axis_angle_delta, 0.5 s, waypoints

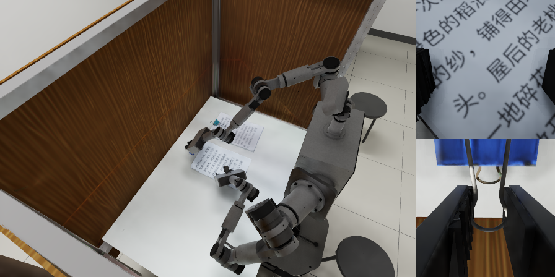R 574 6 45, 62 1 -79, -1 100 0, 19. L 315 69 20, 43 -44 -78, -71 -70 0, 72. Camera 93 682 1207, 28 -53 -80, -89 -46 0

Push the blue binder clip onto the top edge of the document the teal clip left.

right position: -0.1 0.5 -0.7; rotation: -0.23 0.80 -0.56 0.3; gripper: 1.8
left position: -0.2 0.1 -0.3; rotation: 0.31 0.94 -0.13 0.6
